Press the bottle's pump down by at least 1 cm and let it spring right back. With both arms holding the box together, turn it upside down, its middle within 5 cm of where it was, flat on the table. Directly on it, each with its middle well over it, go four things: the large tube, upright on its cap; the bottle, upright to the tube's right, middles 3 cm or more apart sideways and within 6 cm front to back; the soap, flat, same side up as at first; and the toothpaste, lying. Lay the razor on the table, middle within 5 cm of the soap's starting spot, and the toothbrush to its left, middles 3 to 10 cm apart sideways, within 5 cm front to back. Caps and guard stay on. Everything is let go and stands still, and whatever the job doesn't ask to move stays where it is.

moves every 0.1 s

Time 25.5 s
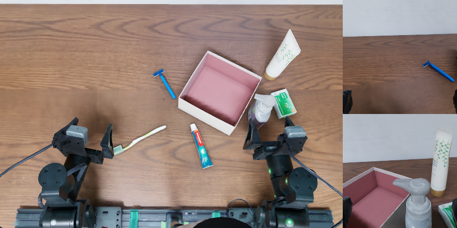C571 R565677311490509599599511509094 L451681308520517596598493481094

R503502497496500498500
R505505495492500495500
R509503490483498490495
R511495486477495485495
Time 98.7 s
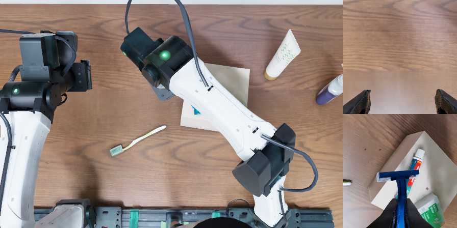C571 R510670334518591537582465545008 L442662338501577564600499500060

R588482482502503501500
R586488483501501501500
R583489481
R581489481500498502500
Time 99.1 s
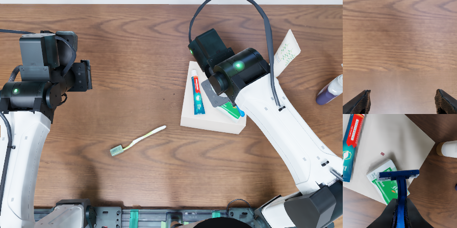C571 R542667328522591536585465538008 L442662338501577564600499500060

R580490480500497502500
R579491481500496502500
R577499484500494501500
R575507488500493501500
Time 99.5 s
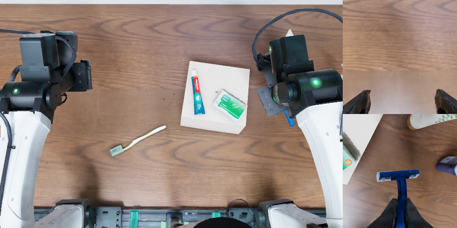C571 R573665322524590535588465531008 L442662338501577564600499500060

R560531502499491501500
R546550514499490502500
R523568524497490502500
R509578530496492503500
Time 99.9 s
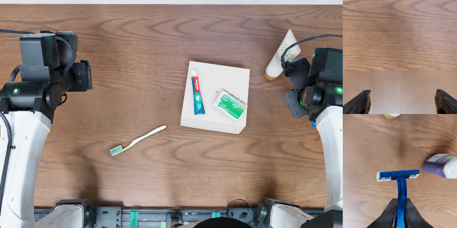C571 R590682328525589538587462532008 L442662338501577564600499500060

R500583532496494504500
R500582530497497504500
R499570523497499503500
R498560517497499503500
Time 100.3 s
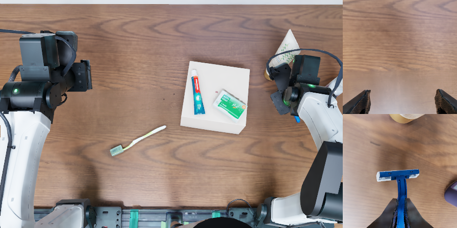C571 R592708338523590536587464535008 L442662338501577564600499500060

R497544511499499503500
R497534507
R496525503
R496520502
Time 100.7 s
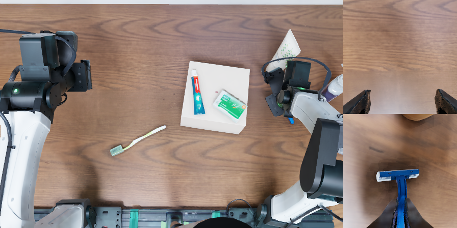C571 R592718341523591536587464535008 L442662338501577564600499500060

R496513501
R496509500
R495509499498499503500
R495509499498499503500
R495509499498499503500
R496509499499499503500
R496509499
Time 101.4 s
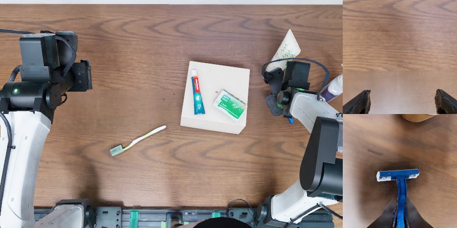C571 R592719341523590537586464535008 L442662338501577564600499500060

R495509499498499503500
R495509498498499503500
R495508498498499503500
R495506498498499503540
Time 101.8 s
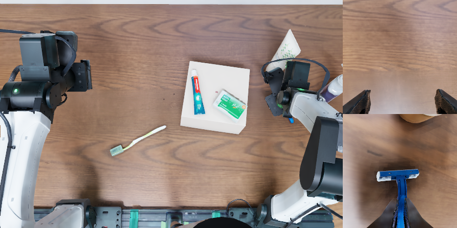C571 R592719341523590537587464535017 L442662338501577564600499500060

R495504498498499503540
R496498499500499502523
R496492501
R496484499
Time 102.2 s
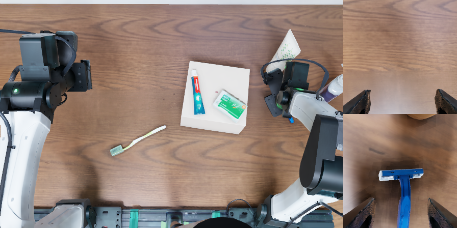C571 R592720340523591535587465535049 L442662338501577564600499500060

R496477499503499502500
R496466499505499501500
R496457501507499500500
R493448496507498501500
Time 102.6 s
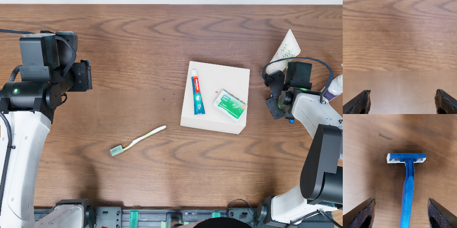C571 R591715336522592532587467537050 L442662338501577564600499500060

R489443491507496501500
R474440480506488503500
R459439469506481504500
R445445460504473507500
